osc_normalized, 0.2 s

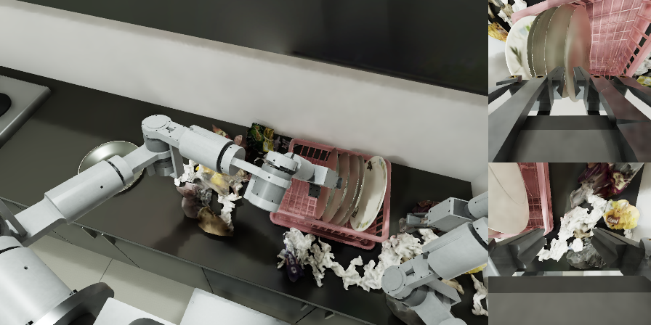R 446 -372 212, 15 0 -99, 1 -100 0, 67. L 498 -101 246, 48 -37 -80, 18 93 -32, 14. Camera 15 -10 981, 53 18 -83, 33 -94 0

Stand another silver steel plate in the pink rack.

[0.000, 0.000, 0.000, 0.000, 0.000, 0.000, -0.84, 0.000, 0.000, 0.000, 0.000, 0.000, 0.000, 0.59]
